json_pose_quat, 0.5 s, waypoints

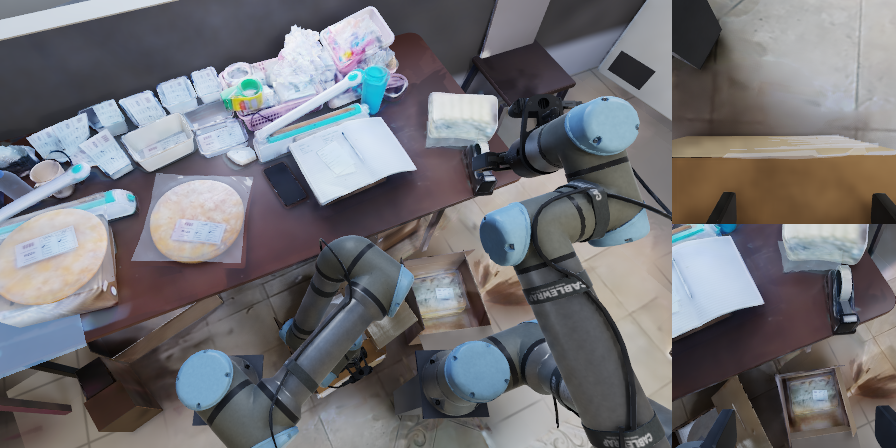R 371 -338 416, 46 0 -89, 0 -100 0, 87. L 100 -34 -440, -19 1 -98, -47 88 10, 87. Camera -105 16 1074, 47 -1 -88, -3 -100 0
{"right": {"position": [0.371, -0.338, 0.416], "rotation": [0.001, 0.972, -0.001, 0.235], "gripper": 0.087}, "left": {"position": [0.100, -0.034, -0.440], "rotation": [0.090, 0.244, -0.965, -0.029], "gripper": 0.087}}

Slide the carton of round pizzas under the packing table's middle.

{"right": {"gripper": 0.088}, "left": {"position": [0.073, -0.085, -0.551], "rotation": [0.040, 0.249, -0.966, -0.063]}}
